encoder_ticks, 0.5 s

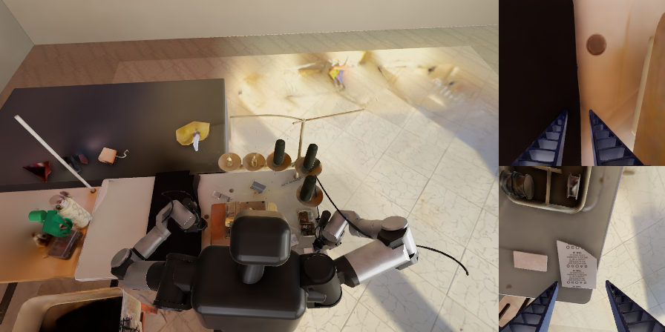R joints 96 -132 -66 -121 -76 46 -52, 234 -346 26, 1 0 -100, 29 -96 0, 60. L joints -14 57 -19 -118 55 85 44, 308 267 29, 16 -12 -98, 13 -98 14, 30. Camera -164 -14 1313, 56 3 -83, 4 -100 -1
3139,548,1301,673,1178,2571,1459,60,1891,2692,1837,705,2671,3010,2544,30

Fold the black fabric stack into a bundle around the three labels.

3139,548,1301,673,1178,2571,1459,60,1889,2691,1835,715,2670,3010,2548,0
